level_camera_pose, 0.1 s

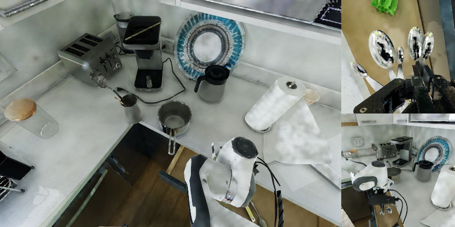R 177 746 156, -6 100 -3, -71 -6 -71, 11. Camera 763, 0 83 56, 100 0 0
R544686289494600497429494429011

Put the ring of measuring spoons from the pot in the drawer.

R548697287496600495429494430000
